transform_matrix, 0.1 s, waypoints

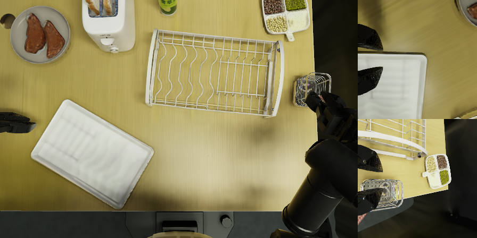R 431 -407 162, 65 -5 -76, -8 -100 0, 30. L 349 478 94, 7 -36 -93, -47 -83 29, 31. Camera 301 -2 866, 8 0 -100, 0 -100 0
right matrix: 0.758 -0.082 0.647 0.431 -0.065 -0.997 -0.050 -0.407 0.649 -0.004 -0.761 0.162; gripper: 0.030
left matrix: 0.879 -0.472 0.071 0.349 -0.418 -0.832 -0.365 0.478 0.231 0.291 -0.928 0.094; gripper: 0.031

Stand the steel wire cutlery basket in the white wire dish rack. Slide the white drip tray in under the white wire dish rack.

right matrix: 0.764 -0.098 0.638 0.434 -0.076 -0.995 -0.062 -0.405 0.641 -0.001 -0.768 0.159; gripper: 0.025
left matrix: 0.878 -0.471 0.082 0.344 -0.413 -0.834 -0.365 0.477 0.241 0.287 -0.927 0.072; gripper: 0.026
